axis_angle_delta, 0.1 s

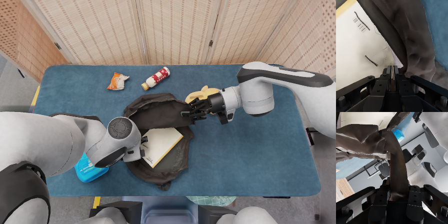R 436 -38 210, -27 94 -20, -83 -12 55, 10. L 340 174 43, 9 4 -100, -25 97 2, 5. Camera 150 6 878, 40 3 -92, 5 -100 -1

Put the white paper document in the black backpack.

right position: 0.0 0.0 0.0; rotation: -0.48 -0.86 0.17 0.1; gripper: 0.0
left position: -0.6 -0.2 1.7; rotation: -0.13 0.97 0.18 2.5; gripper: 4.4
